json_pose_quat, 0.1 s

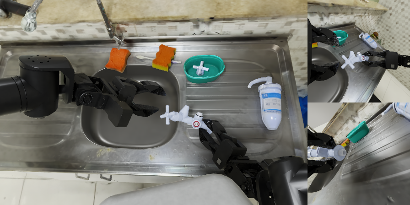R 384 -80 76, 76 45 -48, -64 39 -66, 24. L 429 57 167, 15 -70 -70, -68 44 -58, 45. Camera 145 -8 852, 38 11 -92, 4 -99 -10
{"right": {"position": [0.384, -0.080, 0.076], "rotation": [0.505, -0.548, 0.662, -0.081], "gripper": 0.024}, "left": {"position": [0.429, 0.057, 0.167], "rotation": [0.078, 0.370, -0.845, 0.378], "gripper": 0.045}}

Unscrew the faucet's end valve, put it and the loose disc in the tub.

{"right": {"gripper": 0.000}, "left": {"position": [0.394, 0.059, 0.167], "rotation": [0.102, 0.351, -0.850, 0.380], "gripper": 0.047}}
